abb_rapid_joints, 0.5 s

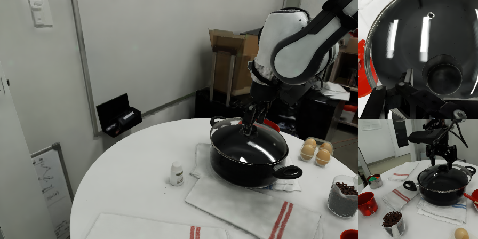R joints -16 43 1 -103 -6 152 -5, 653 -171 157, 9 -5 -99, 9 100 -4, 84. Camera 459 507 527, 51 -73 -46, -82 -58 2
MoveAbsJ [-16.0,43.3,1.1,-102.9,-6.3,151.9,-5.0], vmax, fine, tool0;
g_MoveTo 84.0;

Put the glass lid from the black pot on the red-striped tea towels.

MoveAbsJ [-15.3,45.2,0.5,-100.7,-7.7,152.8,-2.6], vmax, fine, tool0;
g_MoveTo 39.9;
